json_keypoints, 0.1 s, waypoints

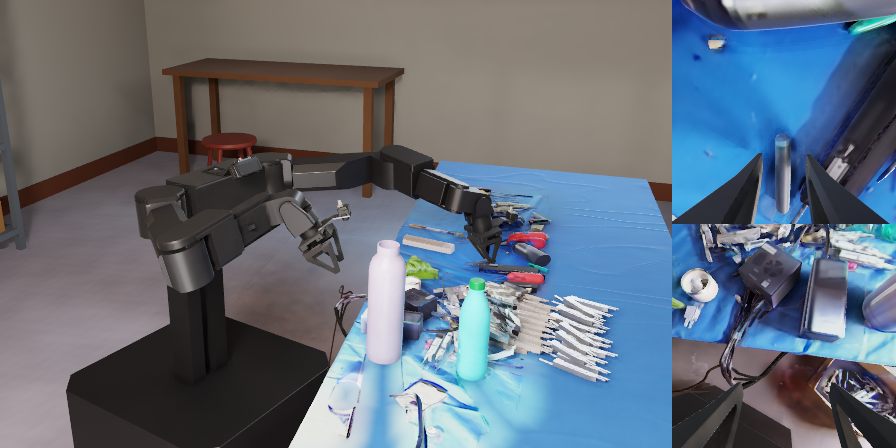R 551 -80 133, 54 28 -79, 46 -89 0, 67. L 715 405 21, 18 21 -96, 79 -61 1, 34. Base. Camera 1447 -1364 798, -54 77 -34, 82 57 0
{"right": {"points": [485.9, -114.3, 227.7, 531.2, -41.7, 133.1, 571.0, -118.7, 132.8]}, "left": {"points": [694.2, 380.7, 136.5, 736.3, 389.0, 21.3, 694.1, 422.0, 20.7]}, "base": [0.0, 0.0, 0.000]}

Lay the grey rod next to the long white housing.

{"right": {"points": [486.5, -114.0, 227.4, 531.2, -41.1, 132.4, 571.4, -119.5, 131.9]}, "left": {"points": [692.4, 380.7, 130.5, 735.0, 388.4, 15.3, 692.1, 422.1, 14.6]}, "base": [0.0, 0.0, -0.001]}
